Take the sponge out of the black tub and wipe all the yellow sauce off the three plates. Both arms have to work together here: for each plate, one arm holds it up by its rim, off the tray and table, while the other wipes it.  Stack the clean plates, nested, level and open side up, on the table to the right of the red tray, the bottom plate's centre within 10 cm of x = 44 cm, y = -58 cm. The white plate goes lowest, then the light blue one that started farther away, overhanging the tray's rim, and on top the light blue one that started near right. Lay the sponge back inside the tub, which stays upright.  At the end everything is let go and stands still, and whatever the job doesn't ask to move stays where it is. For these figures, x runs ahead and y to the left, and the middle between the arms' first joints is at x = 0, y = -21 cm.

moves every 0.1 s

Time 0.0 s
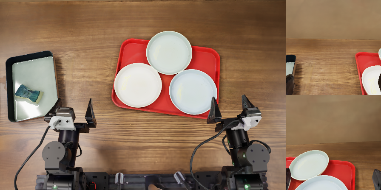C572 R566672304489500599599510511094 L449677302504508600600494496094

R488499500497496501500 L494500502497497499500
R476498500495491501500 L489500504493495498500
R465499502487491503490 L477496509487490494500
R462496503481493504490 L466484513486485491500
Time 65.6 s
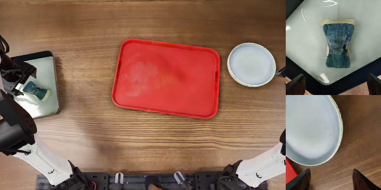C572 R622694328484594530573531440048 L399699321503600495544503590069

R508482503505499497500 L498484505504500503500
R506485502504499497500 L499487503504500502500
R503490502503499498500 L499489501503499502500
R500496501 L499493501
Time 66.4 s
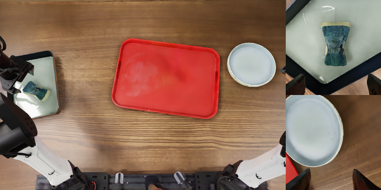C572 R624690329487593534575532442048 L398695322501600499543501590069

hold
hold
hold
hold
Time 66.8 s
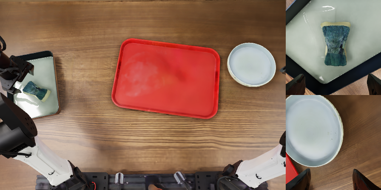C572 R624690329487593534575532442048 L398695322501600499543501590069

hold
hold
hold
hold
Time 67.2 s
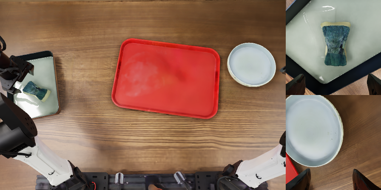C572 R624690329487593534575532442048 L398695322501600499543501590069

hold
hold
hold
hold
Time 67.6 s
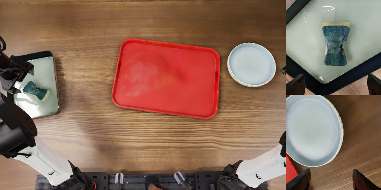C572 R624690329487593534575532442048 L398695322501600499543501590069

done
